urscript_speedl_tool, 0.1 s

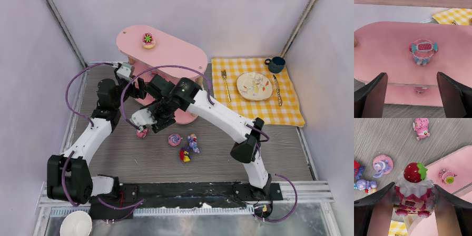R -80 717 408, -50 87 3, -54 -34 77, 48. L -160 693 581, 48 9 87, 88 -1 -48, 69. Camera 955, -1 87 50, 100 1 0

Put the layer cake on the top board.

speedl(in_tool([0.027, 0.056, -0.058, -0.21, 0.22, 0.21]), a=5) # right
rq_move(243) # right
speedl(in_tool([-0.007, 0.007, 0.022, -0.07, 0.05, 0.01]), a=5) # left
rq_move(51) # left
